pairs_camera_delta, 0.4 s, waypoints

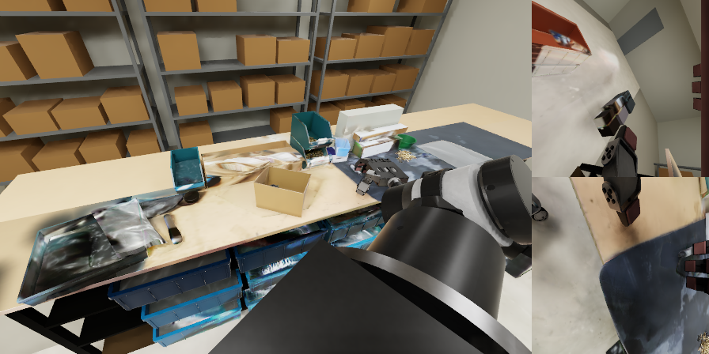R 443 52 975, -72 3 70, 69 -9 72, 112, tips -34 86 167, 61 204 221, 47 233 199, 46 251 167. L -597 551 254, -65 -15 74, 76 -9 65, 122, tips -34 -91 164, 70 -223 214, 65 -250 189, 62 -267 155. Base. Head -44 38. Camera 655, 1 -79 -61

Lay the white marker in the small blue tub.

R: position x=+7 y=+14 z=-17 grip=-1 thumb thumb_x=+0 thumb_y=+0 thumb_z=-1 index index_x=+0 index_y=+0 index_z=+0 middle middle_x=+0 middle_y=+0 middle_z=+0 ring ring_x=+0 ring_y=+0 ring_z=+0 | L: thumb thumb_x=+0 thumb_y=+0 thumb_z=+0 index index_x=+0 index_y=+0 index_z=+0 middle middle_x=+0 middle_y=+0 middle_z=+0 ring ring_x=+0 ring_y=+0 ring_z=+0 | base forward=+0 left=+0 turn_left=+0.0
